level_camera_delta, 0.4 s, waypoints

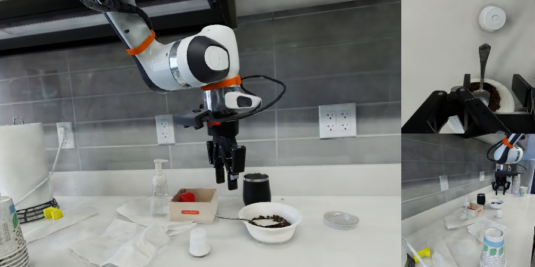R 47 180 562, 0 100 0, -41 0 91, 51. Camera 342, -1 11 99, 100 7 0

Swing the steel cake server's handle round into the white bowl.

done
